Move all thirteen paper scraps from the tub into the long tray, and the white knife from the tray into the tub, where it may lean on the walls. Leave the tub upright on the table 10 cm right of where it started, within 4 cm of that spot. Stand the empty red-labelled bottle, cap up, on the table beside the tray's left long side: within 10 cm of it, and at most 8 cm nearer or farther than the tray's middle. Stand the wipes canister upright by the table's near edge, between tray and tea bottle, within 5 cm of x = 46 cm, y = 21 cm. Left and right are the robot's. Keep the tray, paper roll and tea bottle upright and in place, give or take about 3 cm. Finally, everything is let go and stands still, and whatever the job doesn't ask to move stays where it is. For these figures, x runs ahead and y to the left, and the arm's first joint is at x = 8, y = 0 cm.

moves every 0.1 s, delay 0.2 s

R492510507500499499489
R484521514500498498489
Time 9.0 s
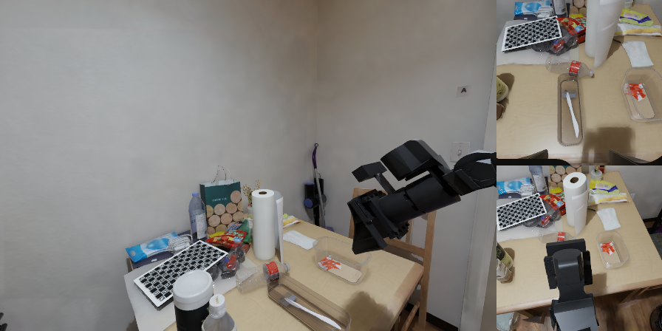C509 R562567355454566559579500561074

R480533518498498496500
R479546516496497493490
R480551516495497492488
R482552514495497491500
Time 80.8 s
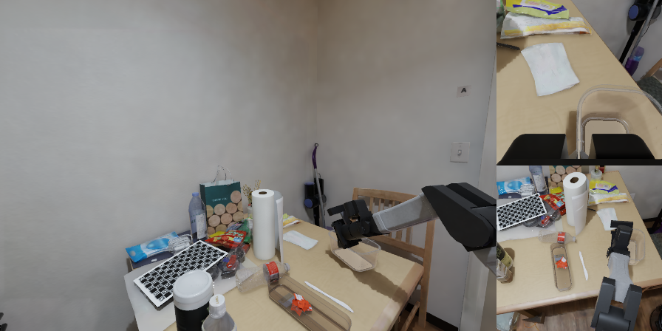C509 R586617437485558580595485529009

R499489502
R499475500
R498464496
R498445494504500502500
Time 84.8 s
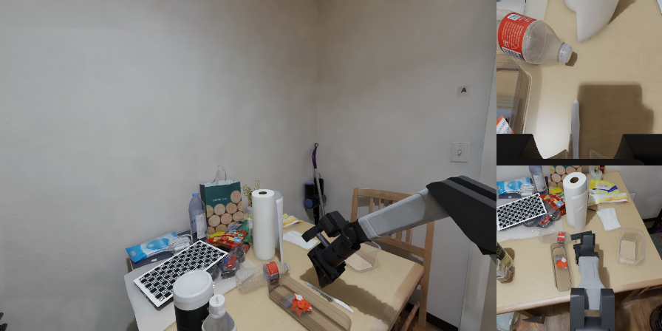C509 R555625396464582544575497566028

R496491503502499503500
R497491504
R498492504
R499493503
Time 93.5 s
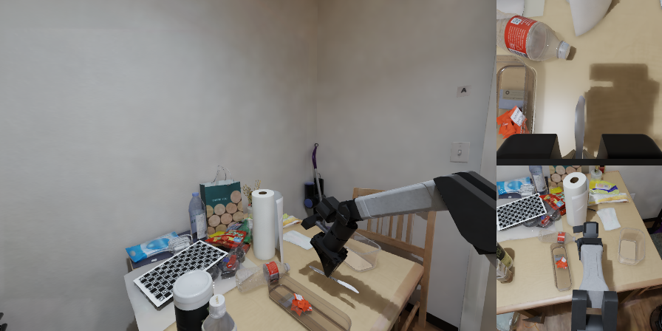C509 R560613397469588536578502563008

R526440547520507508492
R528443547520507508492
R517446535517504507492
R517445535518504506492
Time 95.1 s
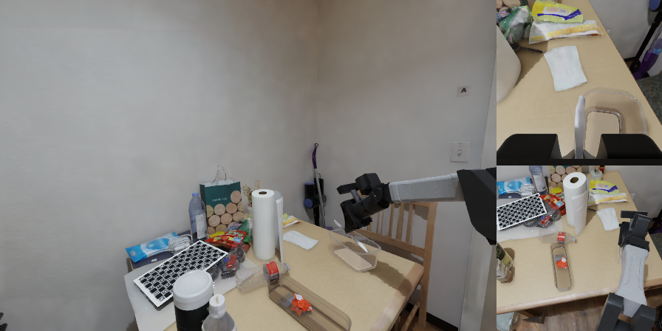C509 R592595432472564571593498538008

R520481533513506505492
R514496528512504504492
R509508518508503503492
R502520509504501502492
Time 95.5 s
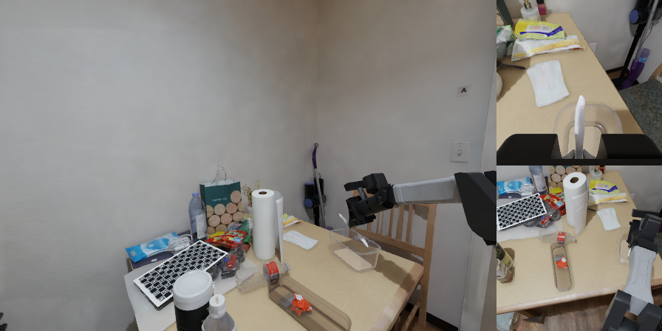C509 R599596441475556579595498531008

R498530505
R498529505
R499523504
R499506506503500502492
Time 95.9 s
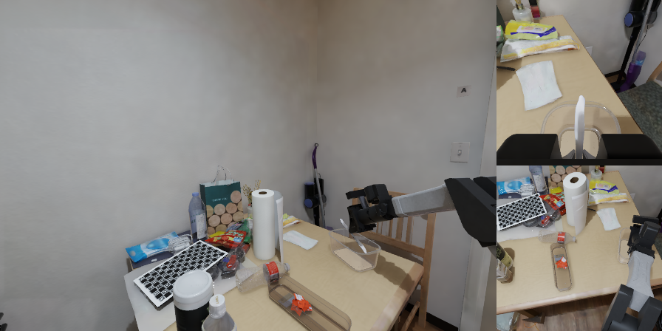C509 R599608442476556580595498531008

R499500507504500502492
R499498509505500502492
R499501507504500501492
R499501506
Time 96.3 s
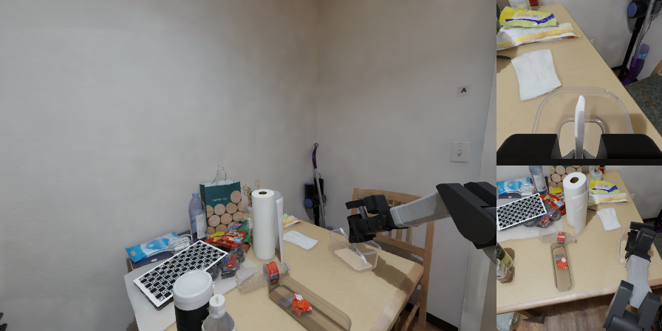C509 R599614442475555580595498531008

R499499506503500501492
R499495508504500501492
R499495508504500501492
R499496507504500501492
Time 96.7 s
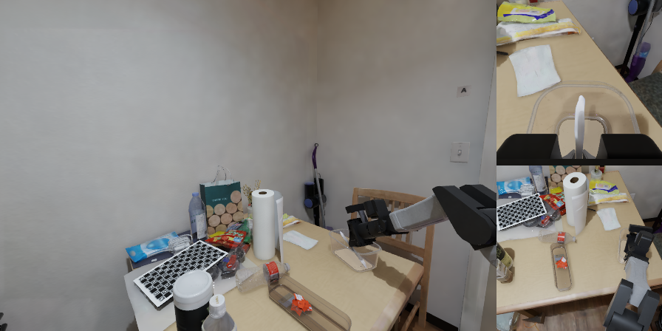C509 R599618441475556579595498531008

R499498507504500501492
R499498507503500501492
R499495507503500501492
R499494506
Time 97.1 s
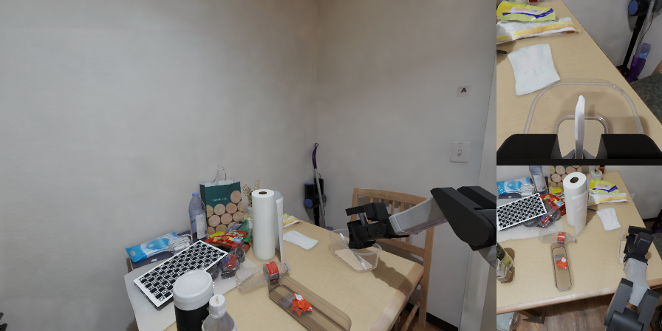C509 R599620441475555580595498531008

R499494506
R499494506
R499494506
R499494506
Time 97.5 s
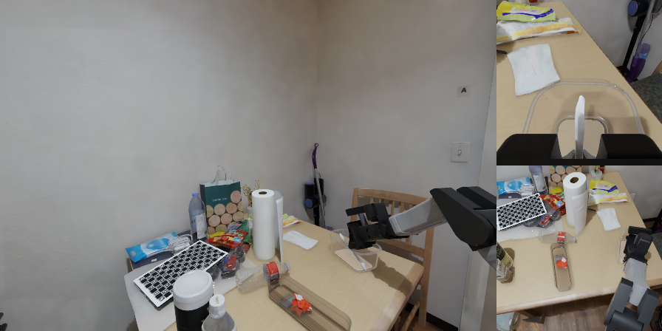C509 R599620441475555580595498531008

R499494506
R499493505
R499493505
R500493505
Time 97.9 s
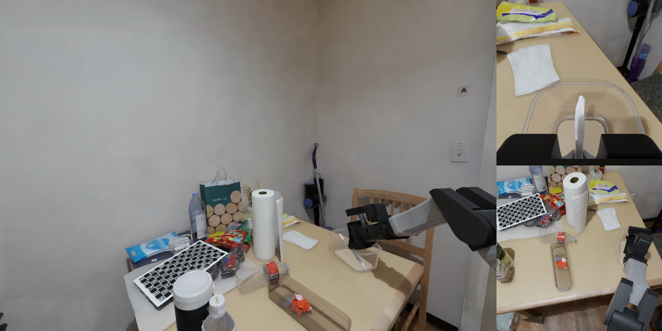C509 R599621442475554580595498530008

R500493505
R500493505
R500493504
R501493503
R501494502
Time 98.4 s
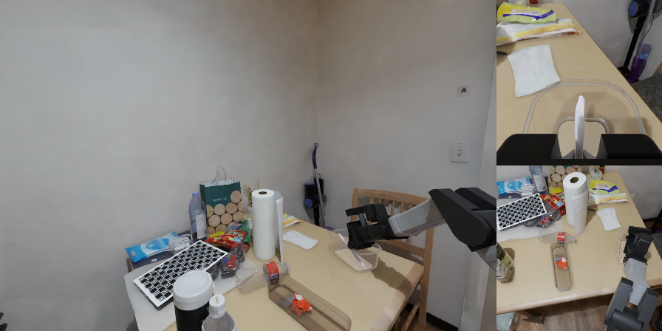C509 R599620442475554580595499531008

R501495502
R501496501
R501496501
R501497500
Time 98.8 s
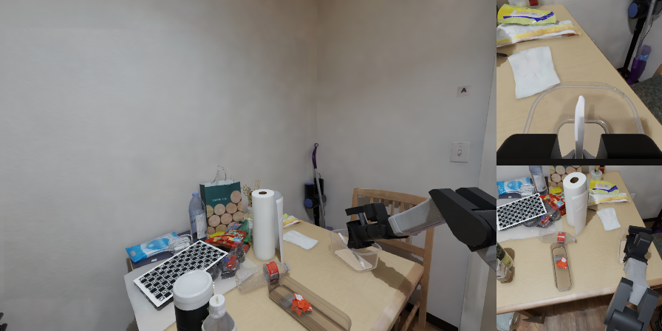C509 R599620443475553581595499531008

R501497500
R501497500
R501497500
R501497500
R501497500
R501498500
R500498500
R501498500
R501498500
hold
R500497500500500500520
R500497500500500500520
R500494500500500500518
R500492500
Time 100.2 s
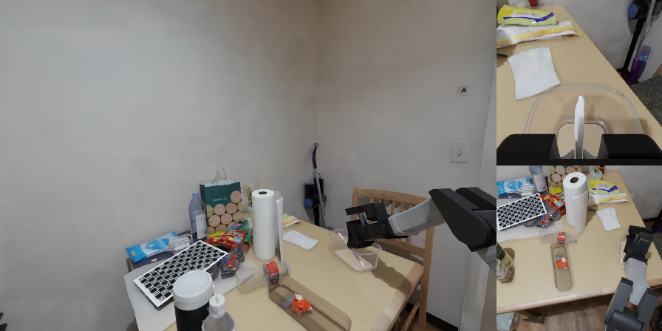C509 R599620443475553581595499531030

R501480498
R502466496
R501449495
R501434497506500500500
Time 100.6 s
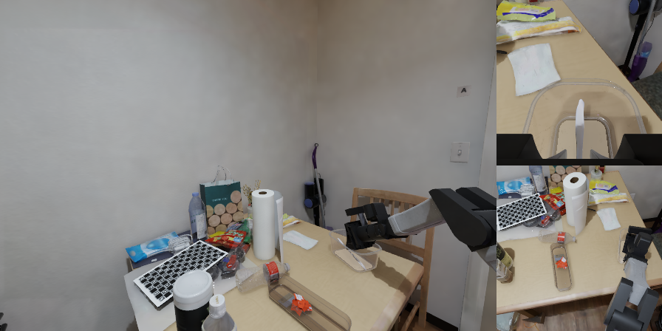C509 R599621440475557578595500531028

R499424494507500500500
R497423491506500500500
R487439484505498500500
R476455480505496500500
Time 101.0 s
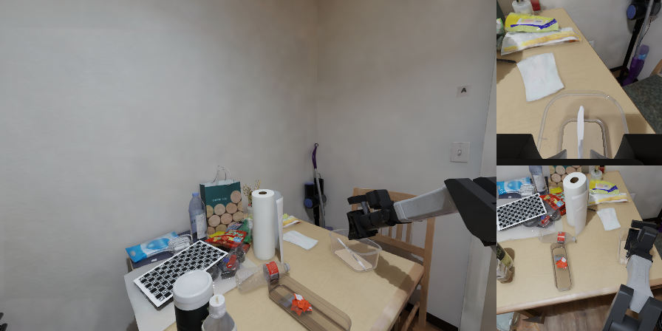C509 R599603437475556579595500530028

R468472474502494500500
R468492474498494499500
R466500471497493499500
R468500468497494499500
